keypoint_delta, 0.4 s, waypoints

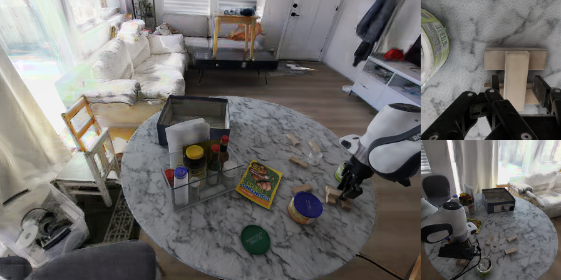R 496 567 441, 0 100 0, -37 0 -93, 45. Camera 604, 4 63 78, 100 -6 0

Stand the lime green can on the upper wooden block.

R524433528503499489496499512
